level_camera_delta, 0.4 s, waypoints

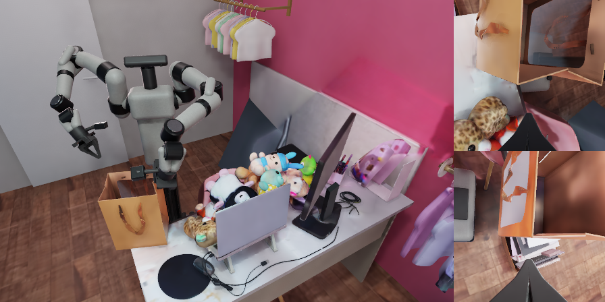R -523 643 905, 54 81 -22, 14 -35 -93, 0. L -239 641 733, -42 83 37, -20 -48 85, 0. Base. Camera 1013, 0 56 83, 100 0 0

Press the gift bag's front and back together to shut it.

R543518501500499499500 L460510488503504501500 B500500500
